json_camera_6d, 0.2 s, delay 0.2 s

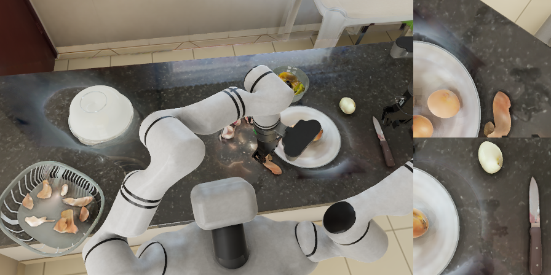R 488 -34 863, 1 52 85, 100 -1 0, 20. L 164 48 890, 17 42 89, -69 70 -19, 28. Camera 883, 0 -52 -85
{"right": {"position": [0.488, -0.034, 0.863], "rotation": [-0.008, -0.852, 0.523, 1.000, -0.010, -0.001], "gripper": 0.020}, "left": {"position": [0.164, 0.048, 0.890], "rotation": [0.702, 0.585, -0.407, -0.692, 0.696, -0.194], "gripper": 0.028}}

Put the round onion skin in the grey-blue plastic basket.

{"right": {"position": [0.488, -0.034, 0.863], "rotation": [-0.008, -0.852, 0.523, 1.000, -0.010, -0.001], "gripper": 0.020}, "left": {"position": [0.176, 0.047, 0.891], "rotation": [0.702, 0.581, -0.413, -0.690, 0.700, -0.187], "gripper": 0.028}}
